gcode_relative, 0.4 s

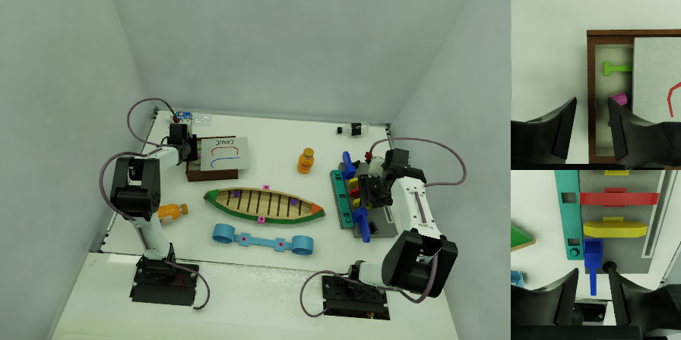R 254 -349 131, 33 3 -94, 9 -100 0, 41. L 453 325 67, 70 11 -71, 15 -99 0, 43. Camera -195 21 944, 56 2 -83, 7 -100 2

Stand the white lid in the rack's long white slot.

T1 G91 G1 X0.7 Y-0.1 Z0.1 A0.1 B-0.1 C0.1 S41.7
T2 G91 G1 X-0.1 Y0.9 Z-0.1 A0.2 B0.0 C0.2 S0.0
